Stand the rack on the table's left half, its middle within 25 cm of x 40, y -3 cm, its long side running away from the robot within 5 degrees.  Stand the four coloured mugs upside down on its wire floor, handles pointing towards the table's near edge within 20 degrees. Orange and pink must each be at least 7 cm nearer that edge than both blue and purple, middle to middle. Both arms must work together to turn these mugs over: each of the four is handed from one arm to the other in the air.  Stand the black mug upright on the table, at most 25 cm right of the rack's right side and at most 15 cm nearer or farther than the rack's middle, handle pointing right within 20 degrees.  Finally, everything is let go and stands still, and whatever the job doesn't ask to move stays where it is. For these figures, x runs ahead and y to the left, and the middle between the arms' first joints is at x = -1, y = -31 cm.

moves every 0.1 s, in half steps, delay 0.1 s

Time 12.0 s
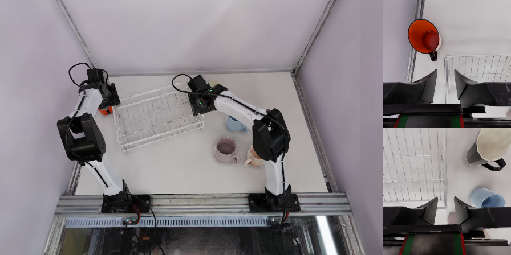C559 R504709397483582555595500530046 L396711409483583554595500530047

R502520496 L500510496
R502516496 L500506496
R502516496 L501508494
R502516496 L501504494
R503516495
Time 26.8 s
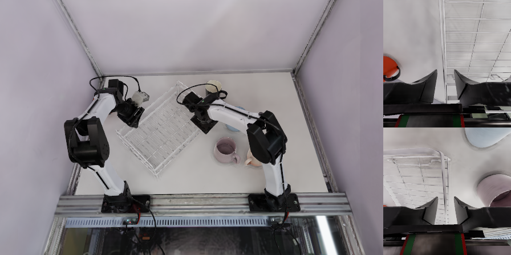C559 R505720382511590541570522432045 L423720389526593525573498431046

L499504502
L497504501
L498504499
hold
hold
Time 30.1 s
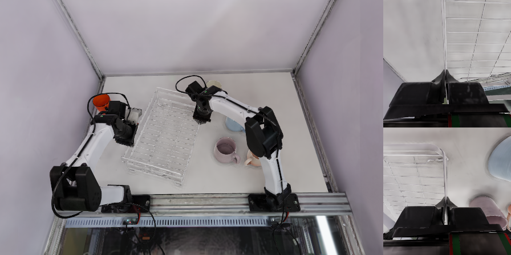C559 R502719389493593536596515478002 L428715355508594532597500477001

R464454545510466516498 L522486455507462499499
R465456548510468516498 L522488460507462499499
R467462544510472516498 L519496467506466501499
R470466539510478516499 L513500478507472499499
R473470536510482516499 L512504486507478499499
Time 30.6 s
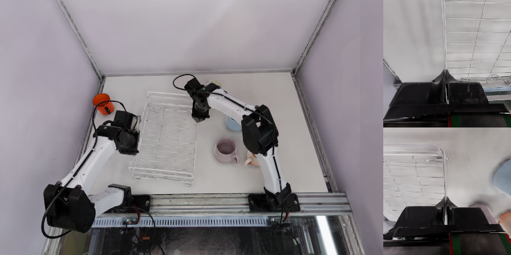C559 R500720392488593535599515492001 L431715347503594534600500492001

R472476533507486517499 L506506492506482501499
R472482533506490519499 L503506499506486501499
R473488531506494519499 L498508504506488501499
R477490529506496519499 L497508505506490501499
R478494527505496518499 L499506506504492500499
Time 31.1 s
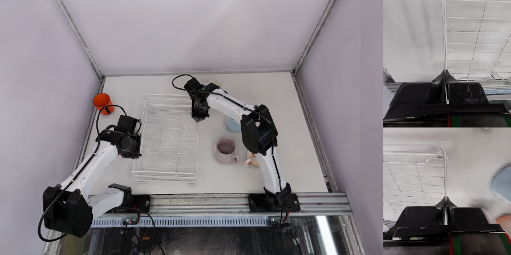C559 R499720393487592536599515498001 L433719345501594534600500497001

R479498523503498517499 L499506506504492500499
R481498524503498517498 L499502506504494500499
R481496524503498517498 L499500506505494503499
R482496522503498517498 L499496506505496503500
R482496522503498517498 L499496506505494503500
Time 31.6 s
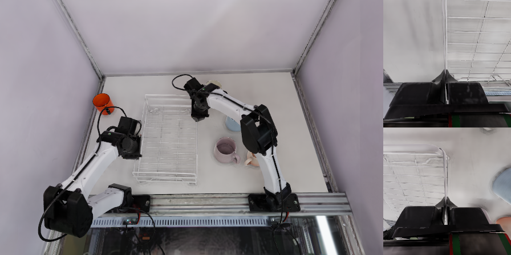C559 R499720393486592536599516499002 L432720345501594534600500498001

R484496523504498515498 L499496506504494500500
R484496523504498515498 L501496507504494500500
R485498522504500515498 L501496507504496500500
R487498518503500513498 L499496506
R490498515503502508498 L500496504
R493498510 L501496503
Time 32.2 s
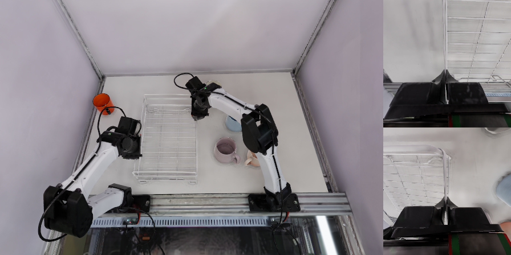C559 R497720395480591535598522501003 L432720345500594535600500500001

R496498509 L501496503
R496498507
R496498507
R497498505
R497498505
R497498505
R497498505
R496498503
R496498503
R496498503
R498498504
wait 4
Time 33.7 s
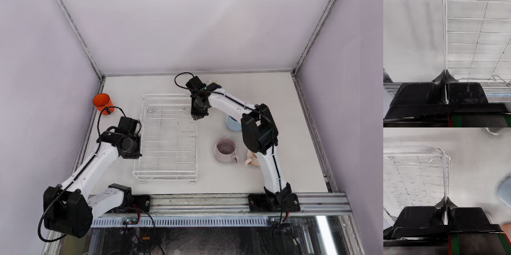C559 R497720396478591536597523500003 L432719346499593536600500501001

R499498502500500500540 L502498501500500500540
R499498502500500500540 L502498501500500500540
R504498496499498497536 L500498500500500500539
R514492480497492492506 L500500500502500501508
R515486478497490492500 L498500499
R515488478497490492500
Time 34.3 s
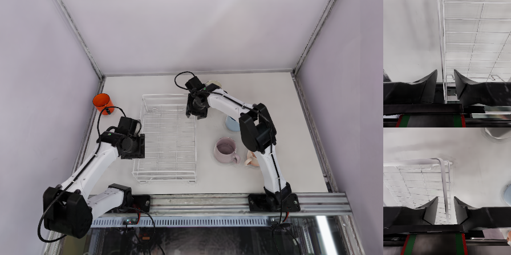C559 R495722399477589539596527496045 L433719346500593536600499500045

R515488478497492492500
R512486479496492494500
R511478483497494496500 L498498499
R510470489 L496490498497500501500
R509454496 L498472499
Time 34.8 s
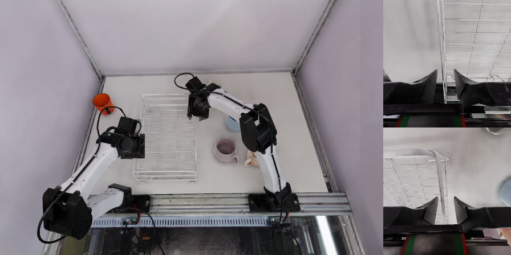C559 R497721396480591535597522499045 L433719346500593537600499500046

R509442500 L498454499
R512424504 L496432498
R519412503 L496422491
R529410501502502501500 L494430486492500503500
R538416496 L494444481489500504500
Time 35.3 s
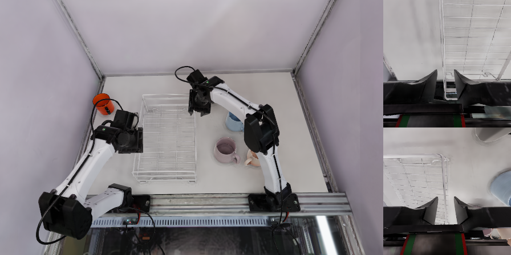C559 R499710397479591537597523500045 L433707348501591540600498500046

R558442495504500497500 L494474477487500505500
R577464498507498495500 L494492477487500505500
R593490502511498492500 L494502481489500504500
R598512506514498489500 L495502487492500503500
R590526516519498489500 L497500492
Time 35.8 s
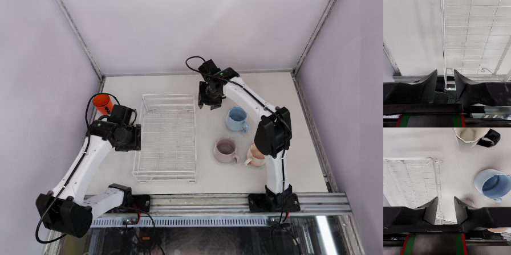C559 R512699395481590540598520501045 L433702347501593538600499500046

R584534524521496490500 L496500494
R579534530522496491500 L498500495
R572530531523496494500
R549522531520498496500
R533526528519496498500
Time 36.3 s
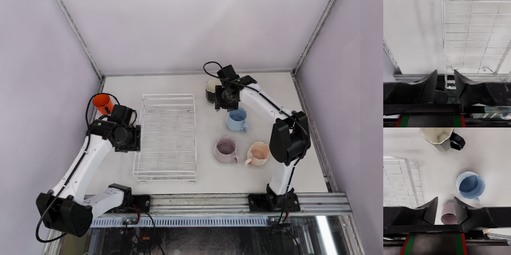C559 R531704396488587547599512503045 L432702346500594535600500500046

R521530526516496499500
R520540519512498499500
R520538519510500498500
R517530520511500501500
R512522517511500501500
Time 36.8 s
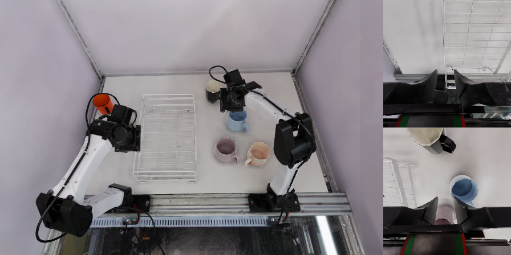C559 R535708397489585551599510505045 L432702346500594535600500500046

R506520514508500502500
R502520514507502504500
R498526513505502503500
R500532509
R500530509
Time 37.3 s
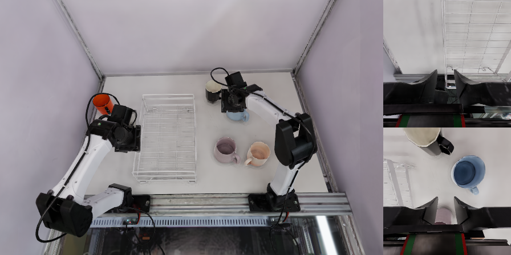C559 R536711398488584553599510506045 L432702346500594535600500500046

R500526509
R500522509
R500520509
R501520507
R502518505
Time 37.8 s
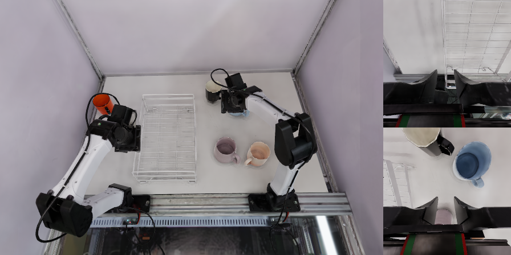C559 R536712399488583554599510506045 L432702346500594535600500500046

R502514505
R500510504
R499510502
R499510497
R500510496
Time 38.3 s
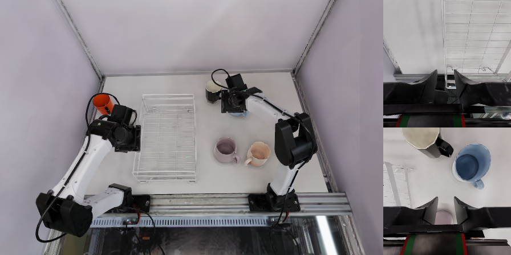C559 R536712400488582556599511506045 L432702346500594535600500500046

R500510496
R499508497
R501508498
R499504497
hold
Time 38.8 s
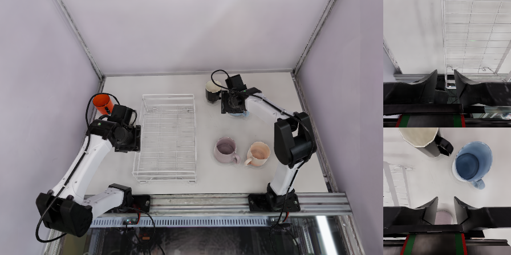C559 R536714399488583555599510506045 L432702346500594535600500500046

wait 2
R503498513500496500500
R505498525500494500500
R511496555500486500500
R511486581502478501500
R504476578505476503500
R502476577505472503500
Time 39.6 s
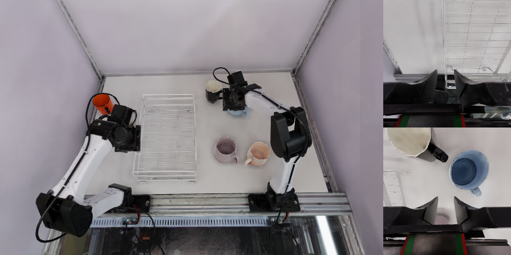C559 R540716407488584553599510507045 L432702346500594535600500500046

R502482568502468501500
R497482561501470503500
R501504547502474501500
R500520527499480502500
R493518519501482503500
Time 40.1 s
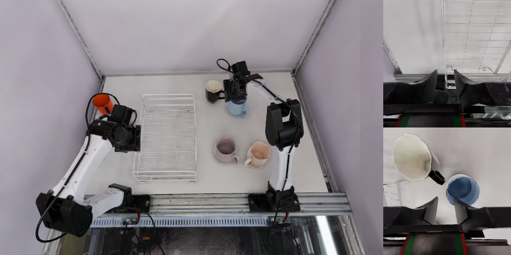C559 R542718419482584551598510518045 L432702346500594535600500500046

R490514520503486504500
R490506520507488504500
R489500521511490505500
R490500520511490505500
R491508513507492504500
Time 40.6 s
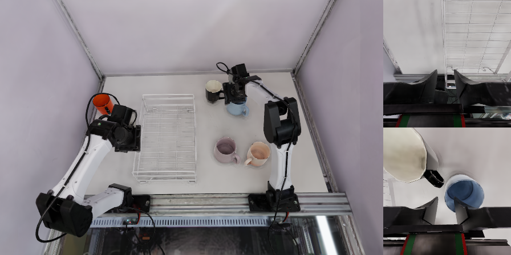C559 R541722420480584550597510521045 L432702346500594535600500500046

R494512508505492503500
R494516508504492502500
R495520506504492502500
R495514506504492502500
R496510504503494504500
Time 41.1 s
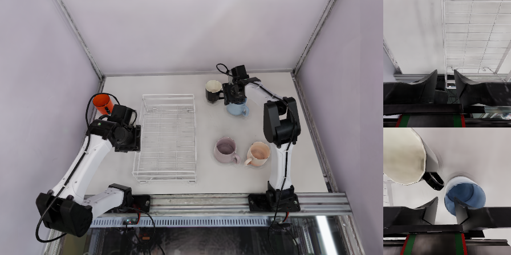C559 R541725420480584551597510521045 L432702346500593535600500500046

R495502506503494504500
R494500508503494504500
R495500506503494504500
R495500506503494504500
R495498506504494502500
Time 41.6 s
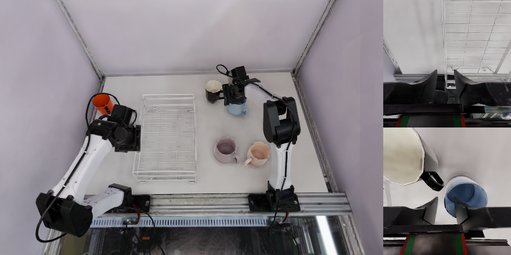C559 R541726420479584551597511522045 L432702346500593535600500500046

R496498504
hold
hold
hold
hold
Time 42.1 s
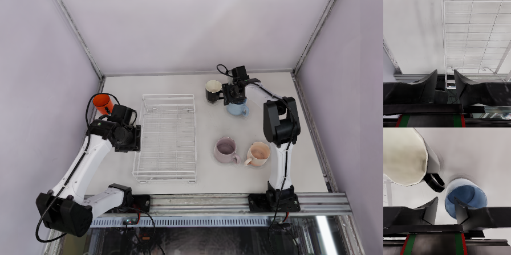C559 R541725421478583551596511524045 L432702346500593535600500500046

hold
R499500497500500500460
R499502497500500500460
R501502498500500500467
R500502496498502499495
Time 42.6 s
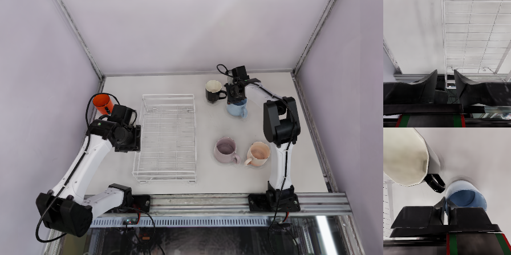C559 R540725421477582552596512525004 L432702346500593535600500500046

R502502496
R504502497
R504502497
R505492498 L504498500502498496540
R505484498 L510494503504498493540
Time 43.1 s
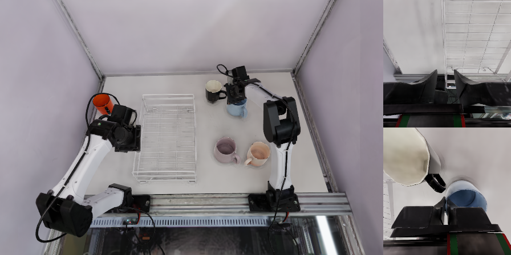C559 R540725421476582551596512525004 L432702346500593536600500500051

R505462498 L523488503508494484531
R505440498 L534482503514492476500
R504412497 L549474504519488467500
R503384504 L557470506522486460500
R498358517510500503496 L564472505520484454500
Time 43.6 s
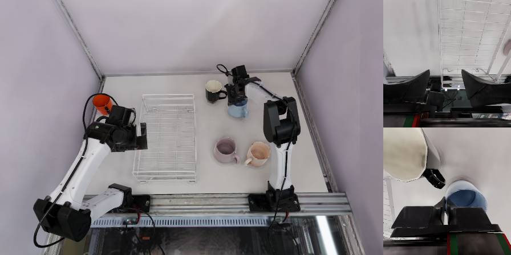C559 R541723418478586545596512524004 L437698347508589545599489504087

R496342525514500503496 L567476504519484453500
R496340521516500504496 L569478505520484452500
R496344512513500502496 L568476507520484452500
R497354505510500503496 L569474510520482450500
R498360499507500504496 L568470511522482451500
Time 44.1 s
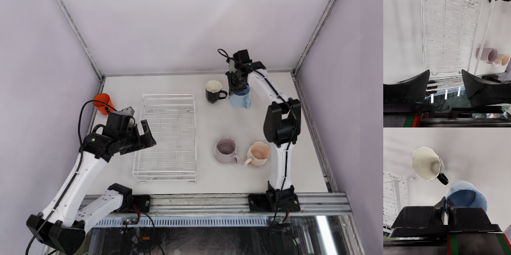C559 R540702421478584549596511524004 L448693347525578558592463510087

R495372484503502508496 L569468514522482451500
R488380465498502513496 L565466517522480451500
R488410465498502513496 L545474518517482461500
R480414450496504521496 L539476521517482466500
R471418441493506528496 L537476520517482466500
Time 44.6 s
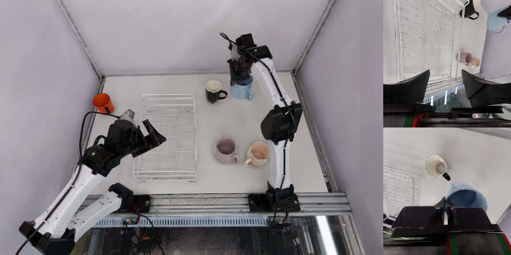C559 R540688419477585548596513524004 L459688347538563568581441510087

R468410439496506531496 L536476518518484469500
R462390432498508539496 L538472519519482467500
R459370426503510544496 L537468520520480465500
R464372437508508538496 L526476520516484472500
R469378437509506536496 L522478520514484476500
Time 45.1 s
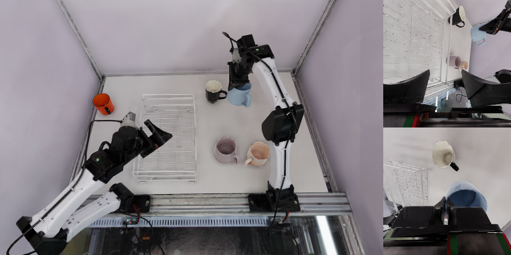C559 R536685410468587538595528516004 L466685348543550575569428509087

R464386433504506538496 L522472522518482473500
R456394422497506543496 L535470520520482468500
R457398429497506543496 L535474515520484470500
R450390421496508549496 L535464520521480461500
R443384416496508554496 L538456523524476456500
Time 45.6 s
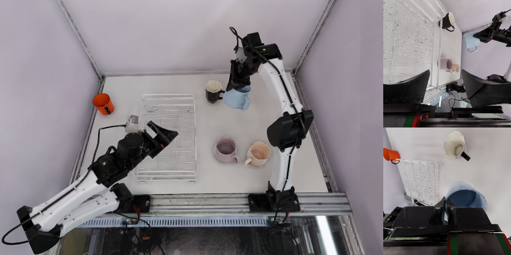C559 R532676400456582536589544508004 L474682349545536582556417506087

R450394430499506547496 L528464520520480463500
R444388437501506552496 L531462522521478461500
R437386442499506555496 L534456526523476458500
R432392439493508564496 L545454522526474453500
R427390439493508568496 L551452519528476447500
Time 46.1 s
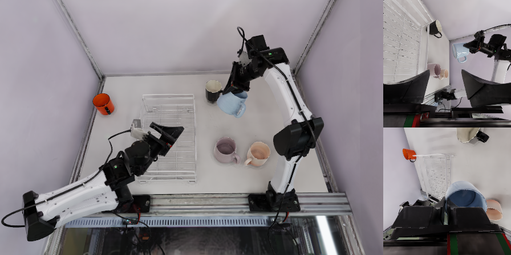C559 R526669390443576532579561495004 L483677351544517588538408499087

R426388447493508572496 L546442525530472444500
R424386456495506573496 L539432529532472440500
R423386471494506575496 L531426537528476444500
R421392479494506575496 L522426545525480450500
R424396487493504577496 L505434543520486465500
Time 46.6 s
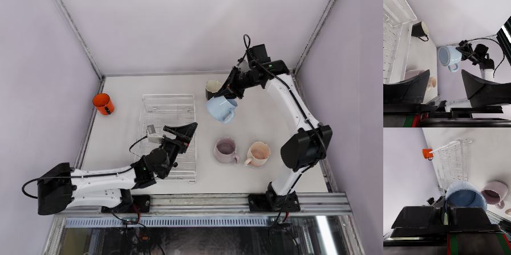C559 R516666385427561530557579478004 L496675356535497594517402491087

R427396490495504578496 L501436538516490472500
R430390497498504577496 L494444530513494482500
R436386499501502574496 L495458520510496489500
R445380497506498565496 L497476510506500496500
R453376495510496561496 L499482506
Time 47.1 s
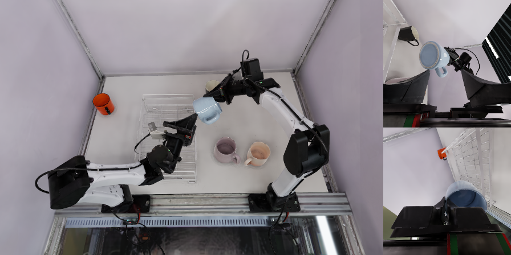C559 R506669388416543533529587461004 L496669360529489595506401487087

R462378490512494553496 L499484506
R469388487512492548496 L499484506
R472396484512490544496 L500488504
R476400481512490539496 L499492502
R475406483511490537496 L500494500
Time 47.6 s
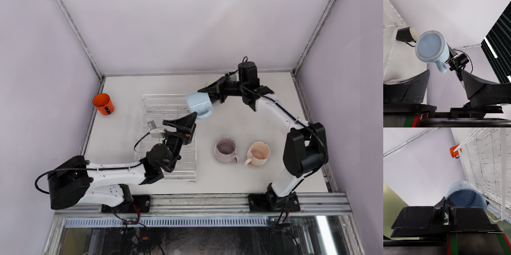C559 R502666391412529536513590458004 L496668361529488595506401486087

R475412483511490537496 L500496500
R479418483512490530496 L498496499
R485424481512488526496 L498496499
R489428481513488520496 L498496499
R491432482513488518496
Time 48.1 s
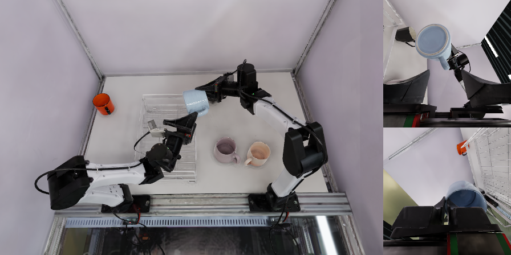C559 R500663391410521537504590458004 L496668361530487594507401485087

R492436480513488515496
R492438480513488515496
R493442483511490514496
R494448486513492511496
R497456492512496508496
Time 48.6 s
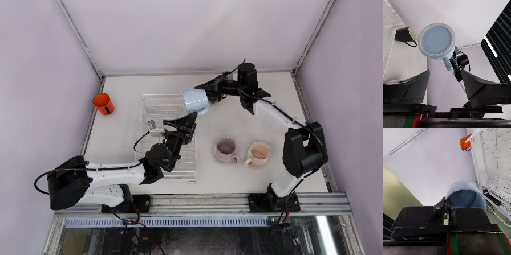C559 R499659390407516534501591458004 L496668361530487594507401485087

R500466496511498505496
R502472501508502502496
R502476501506502501496
R502482501
R503492499
